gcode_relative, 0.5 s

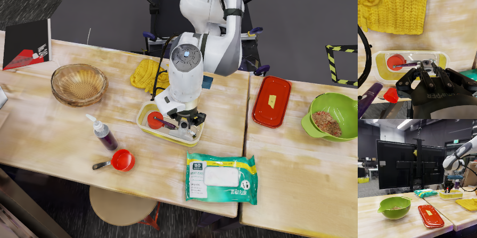R 461 -122 59, 0 1 -100, 35 94 1, 34. Camera 835 -153 821, -46 1 -89, 3 100 0

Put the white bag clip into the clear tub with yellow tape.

G91 G1 X-0.1 Y-0.5 Z-12.4 A0.0 B0.1 C-0.1 S0.4
